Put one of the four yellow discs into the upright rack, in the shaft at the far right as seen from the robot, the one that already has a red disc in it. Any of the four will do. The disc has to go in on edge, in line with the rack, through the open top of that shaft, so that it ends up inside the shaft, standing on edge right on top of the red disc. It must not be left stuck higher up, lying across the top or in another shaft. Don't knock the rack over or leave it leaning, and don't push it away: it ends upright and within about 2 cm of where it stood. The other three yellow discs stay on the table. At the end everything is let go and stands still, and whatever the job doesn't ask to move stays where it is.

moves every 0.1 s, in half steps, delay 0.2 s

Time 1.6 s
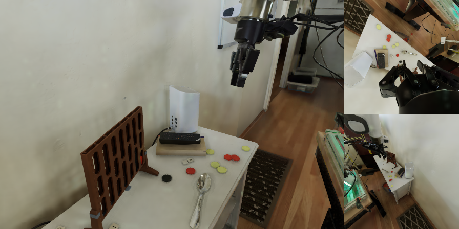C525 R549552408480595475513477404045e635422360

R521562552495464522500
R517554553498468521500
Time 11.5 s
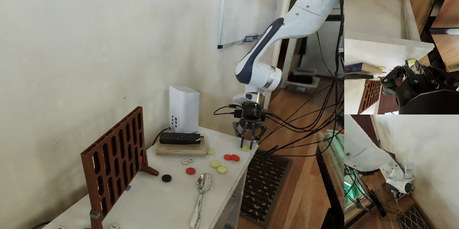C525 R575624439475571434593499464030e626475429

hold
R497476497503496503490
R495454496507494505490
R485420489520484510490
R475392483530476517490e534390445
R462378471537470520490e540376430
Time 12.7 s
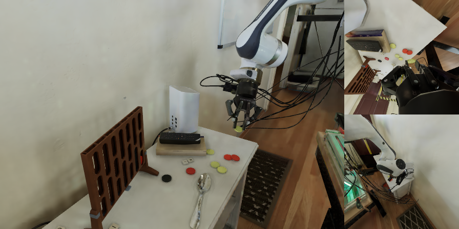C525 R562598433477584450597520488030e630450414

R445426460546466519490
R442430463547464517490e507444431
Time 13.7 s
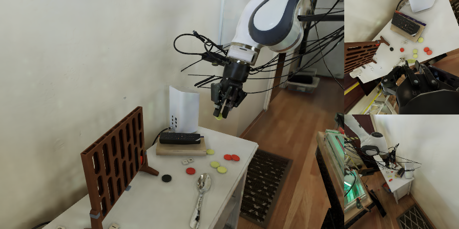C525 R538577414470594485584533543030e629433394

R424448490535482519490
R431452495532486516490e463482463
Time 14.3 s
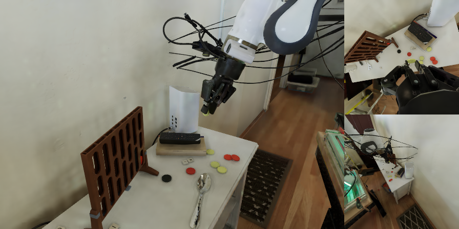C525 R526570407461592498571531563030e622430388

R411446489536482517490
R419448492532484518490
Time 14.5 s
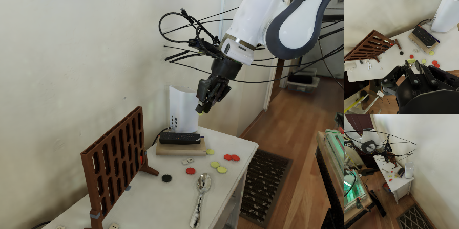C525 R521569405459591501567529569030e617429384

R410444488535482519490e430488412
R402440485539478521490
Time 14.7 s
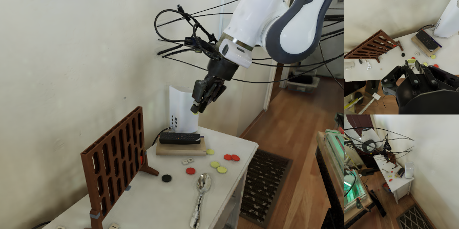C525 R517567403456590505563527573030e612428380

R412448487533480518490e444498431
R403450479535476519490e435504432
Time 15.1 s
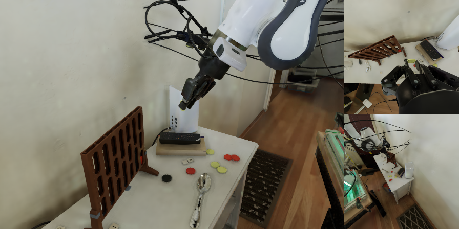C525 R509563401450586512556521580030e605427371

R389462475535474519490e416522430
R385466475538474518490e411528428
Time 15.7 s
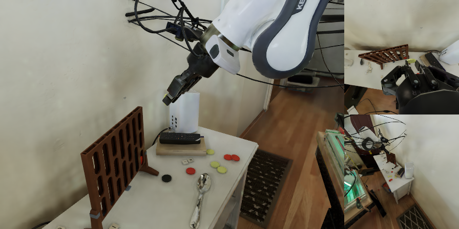C525 R495556394439577518542511590030e596428360

R434510512520490504490
R447512519516494504490
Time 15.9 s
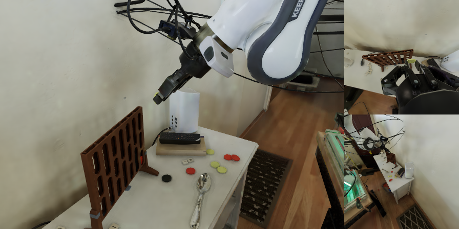C525 R490555392436574520537507593030e592430357

R451510519514494504490
R455508514512494503490
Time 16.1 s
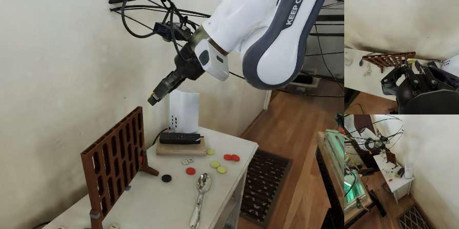C525 R487555393435573521536505593030e589431355

R456508512512494503490e453528467
R459508509510494502490e455528464
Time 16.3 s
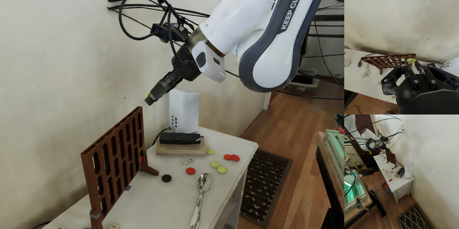C525 R486555393435572522535504593030e587432355

R464508504508494501490
R469510502504496502490
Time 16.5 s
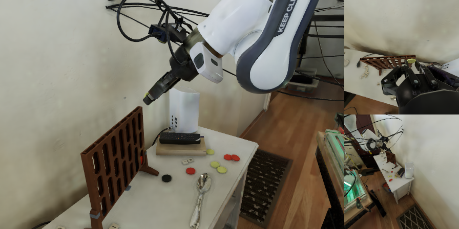C525 R485555394434572523534502594030e586433353

R471508503
R474508504
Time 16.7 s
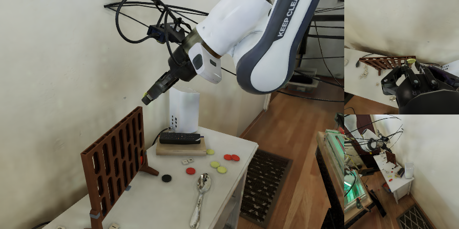C525 R484556394434572523534501594030e585434352

R474506504
R479506504
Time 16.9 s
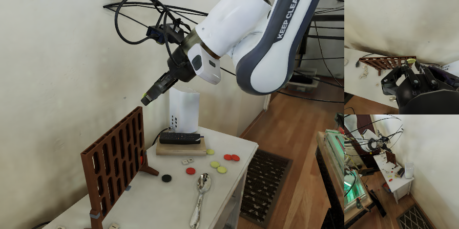C525 R483556394434572523533501594030e584434351

R484506502
R491504501
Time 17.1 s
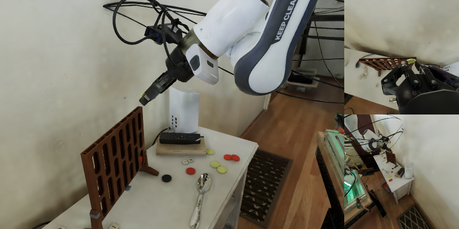C525 R482556394433571523533501594030e583435351

hold
hold
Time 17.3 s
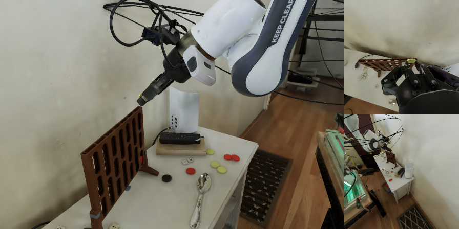C525 R481556395433571523533500594030e582436351

R503498499
R504496500
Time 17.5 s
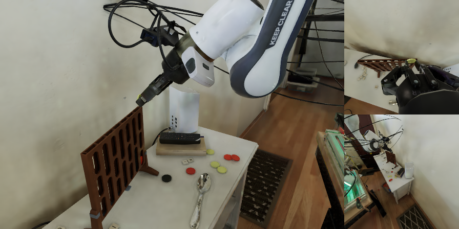C525 R480557395433571523533500595030e581436350

R504496500
R504496500
R504498500
R504498500
R504498500
R504498500
R500504506
R495508513
R491512516
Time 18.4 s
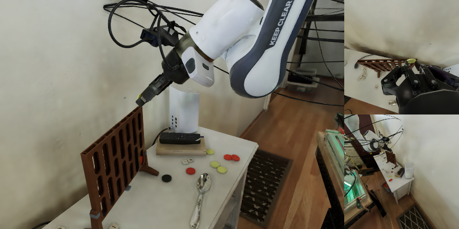C525 R480557395433571523533500595030e581436350

R485512515e473520491
R481516514e467524486
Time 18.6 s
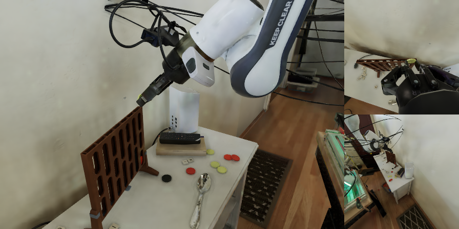C525 R481557396433571523533500594030e581436351

R478520512502498501490
R475524513
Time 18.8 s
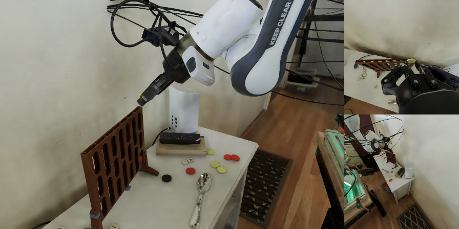C525 R481557397433571522533501595030e580437352

R477522508
R480520507
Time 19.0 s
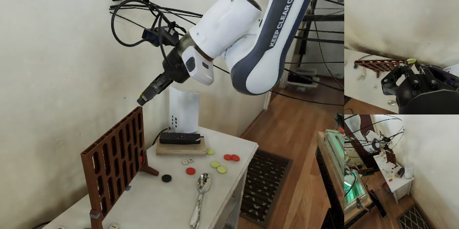C525 R480558398433571522532501595030e579438351

R482518507
R484514506e473522482
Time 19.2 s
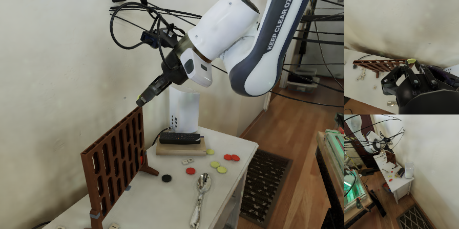C525 R479559398433571522532501595030e578439351

R484512506e476520484
R487510505
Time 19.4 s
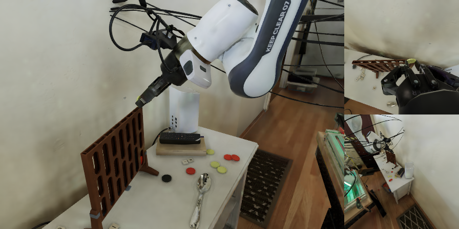C525 R479559398433571522532501595030e577439351

R486508503
R486508498
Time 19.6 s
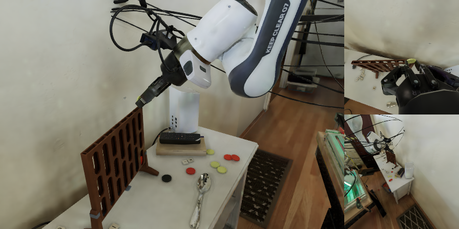C525 R479560399433571522532501595030e576440351

R486508498
R487508499
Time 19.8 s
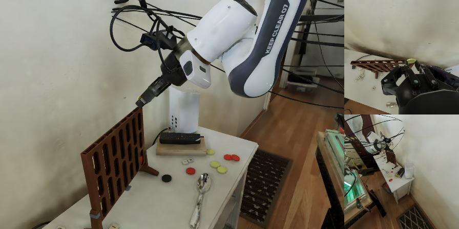C525 R479560399433571522532501595030e576440350

R491506501
R495504502
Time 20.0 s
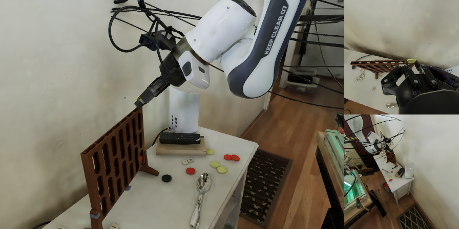C525 R478560399433571522532501595030e575441350

hold
hold
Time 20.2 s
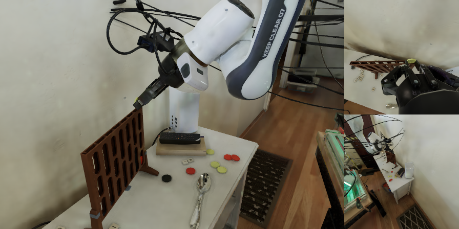C525 R477561399433571522532500595030e574441349

hold
R502496501
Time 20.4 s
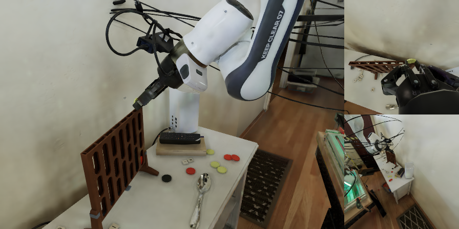C525 R477561399433571522532500595030e574442349

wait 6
R501500498
R498504499
R498508499
R496510498
R496512498
R496514498
R496514498
R497514501
R497514501
R497514501
R497512501
R495508502
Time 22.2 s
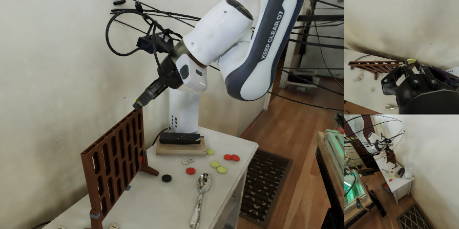C525 R477562399433571522532500595030e573442349

R497506503
R499506502
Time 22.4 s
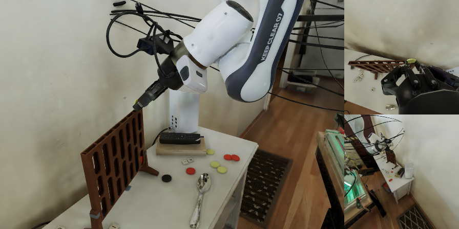C525 R477562399433571522531501595030e573443349

R499502502
hold
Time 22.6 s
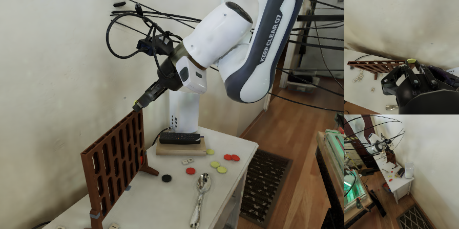C525 R477563399433571522532500595030e572443349

R497496501
R500496500
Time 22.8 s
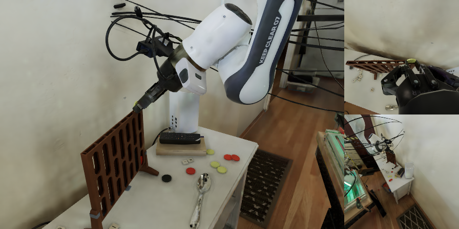C525 R477563399433571522532500595030e572444349

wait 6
R500498500500500500519
R500496500500500500519
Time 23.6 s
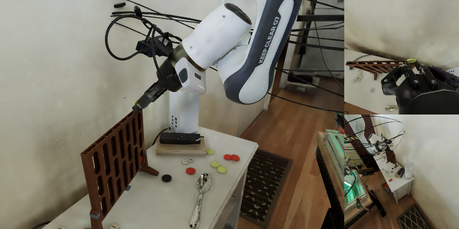C525 R477563399433571522532500595030e572444349

R500496500500500500519
R500498500500500500512
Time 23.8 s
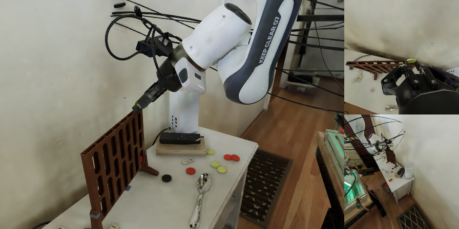C525 R477563399433571522532500595037e572444349

R500498500
R500498500
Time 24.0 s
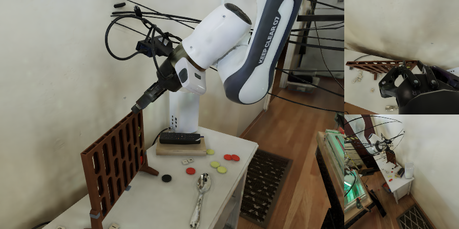C525 R476563399433571522532500595049e572444349

R500498500
R502498501
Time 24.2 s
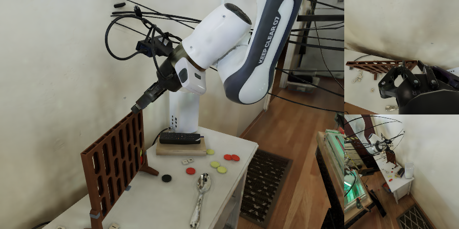C525 R476563399433571522532500595049e572444349

hold
hold
